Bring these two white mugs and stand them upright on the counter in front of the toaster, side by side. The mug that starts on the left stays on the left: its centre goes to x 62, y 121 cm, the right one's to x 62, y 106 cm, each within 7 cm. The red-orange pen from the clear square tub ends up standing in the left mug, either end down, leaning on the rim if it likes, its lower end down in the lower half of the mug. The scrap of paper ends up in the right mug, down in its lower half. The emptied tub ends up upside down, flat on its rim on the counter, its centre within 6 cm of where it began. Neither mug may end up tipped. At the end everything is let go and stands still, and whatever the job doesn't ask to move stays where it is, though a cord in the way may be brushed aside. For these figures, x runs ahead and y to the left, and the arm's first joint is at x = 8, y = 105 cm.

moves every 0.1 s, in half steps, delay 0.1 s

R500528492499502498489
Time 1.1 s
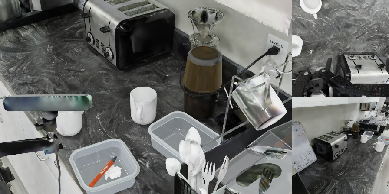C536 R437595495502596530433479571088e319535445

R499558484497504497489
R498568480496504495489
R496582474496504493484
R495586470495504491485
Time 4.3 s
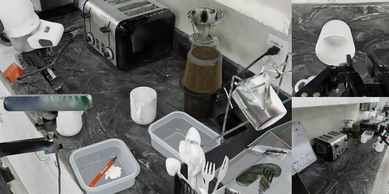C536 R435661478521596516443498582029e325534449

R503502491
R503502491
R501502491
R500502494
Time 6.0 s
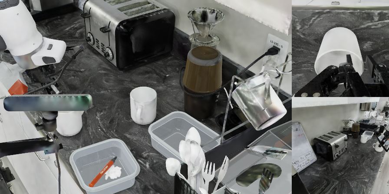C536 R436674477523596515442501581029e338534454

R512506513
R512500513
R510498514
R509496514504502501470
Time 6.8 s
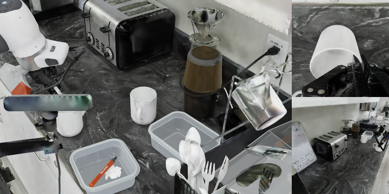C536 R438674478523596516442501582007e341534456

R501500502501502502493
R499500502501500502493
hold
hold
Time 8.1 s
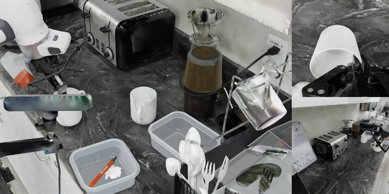C536 R436671488520597515442499581007e338534457

R479470567502502493493
R479470580502502493493
R484472564502502493493
R486472569502502493493
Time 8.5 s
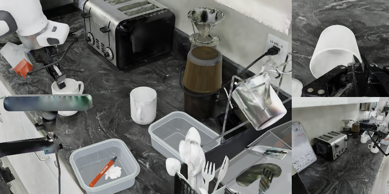C536 R432670500519597515442499582007e337534459

R489472574502502493493
R491472586502502493493
R496476568502502493493
R496480570500502494493
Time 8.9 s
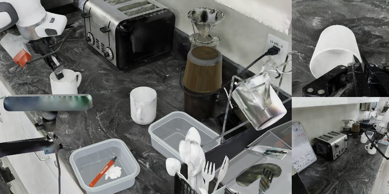C536 R429668512520597516442498582007e337534461

R497484572498504494493
R497488585498504494493
R500490569498504494493
R499492571499506496493
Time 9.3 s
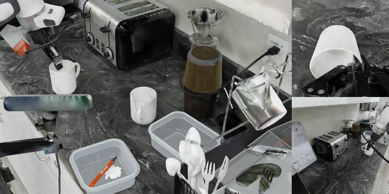C536 R427667523521597516443499582007e337534464

R498492576499510496493
R497490587498514494493
R498490570499512496493
R497492572499514496493
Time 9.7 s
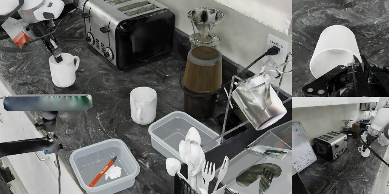C536 R425667532522597515446499584007e339534468

R498492574499518496493
R496492583496524495493
R498492568498518494493
R498492574498520494493
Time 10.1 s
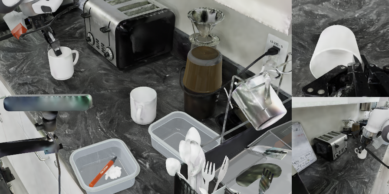C536 R423668545523597511455501589007e342536472

R496492576498524494493
R495492585496530495493
R498492570496522495493
R500488575498522494493
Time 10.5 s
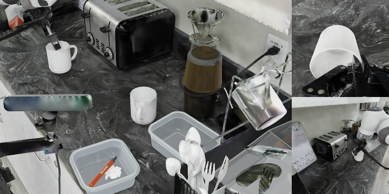C536 R420668556524597507466502594007e345537477

R501484577498526494493
R501478585496530493493
R502478568498524492493
R503482570498524492493
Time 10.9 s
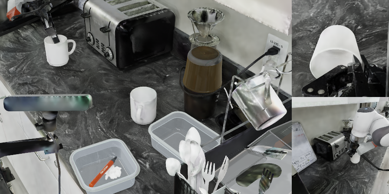C536 R417667567525597502478503597007e348539483

R505488565498524492493
R508492560498524492493
R512492545498516492493
R515504529500510492493
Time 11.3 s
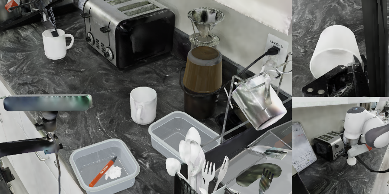C536 R415667576525597499488505599007e350542488

R519512513500506492493
R518516505500506492493
R518514505500504494493
R517508507502504493493
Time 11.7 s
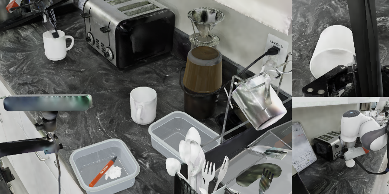C536 R415671577524597497490506599007e352544491

R517504507501502491493
R519504507503502491493
R517504507503502491493
R516504505504500493493
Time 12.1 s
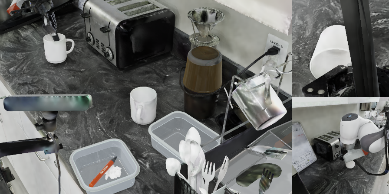C536 R415674577524597496491507599007e353545493

R518498505504500493493
R518494505504500493493
R518494505504500493493
R516494505504500493493
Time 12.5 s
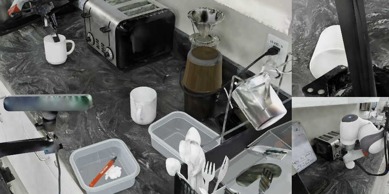C536 R415674577525597496491506599007e354545493

R514494504502502493493
R509494501
R504494501
R501496502
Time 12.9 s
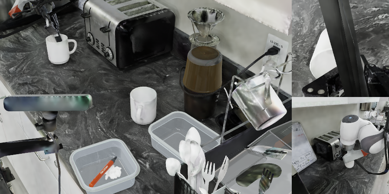C536 R417674578527596497492506599007e354545493

hold
hold
hold
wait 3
R499498498500500500524
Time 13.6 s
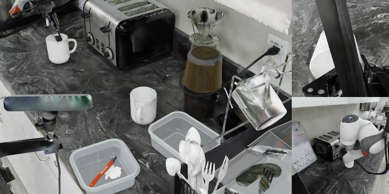C536 R417674578528596497492505600007e354545493

R499498498500500500524
R499498498500500500524
R499500496500500500514
R496502495
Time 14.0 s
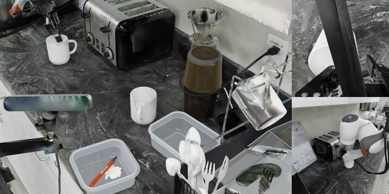C536 R418673579528596497492505600030e354545493

R496502493
R496502493
R496502493
R496502493
R496502495
R497500497
